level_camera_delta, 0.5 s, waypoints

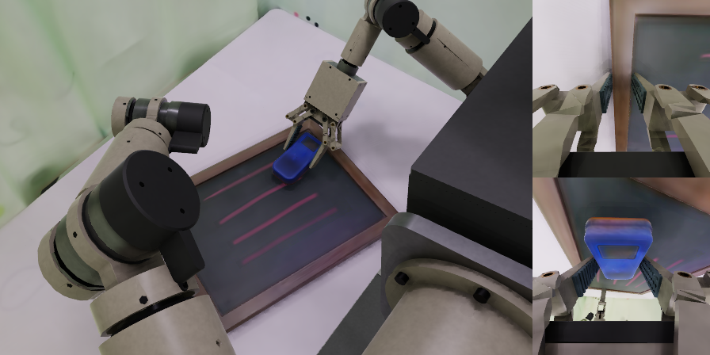R 68 814 615, -41 82 -41, 75 5 -66, 55. L -185 834 453, 0 100 -1, 84 0 54, 25. Camera 861, 0 82 57, 100 0 0

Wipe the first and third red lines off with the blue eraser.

R474505511489532503459 L500500500500500500475
